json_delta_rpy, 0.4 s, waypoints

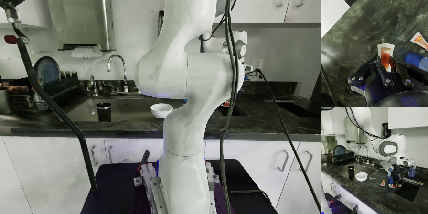R 395 -313 68, 1 -1 -100, 70 72 0, 32. Camera -390 86 359, 93 -6 -36, -6 -100 0

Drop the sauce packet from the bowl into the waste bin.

{"arm": {"position": {"x": 41.9, "y": -45.4, "z": -11.4}, "rotation": {"roll": 0.4, "pitch": 0.4, "yaw": 3.8}, "grip": 0.00}}
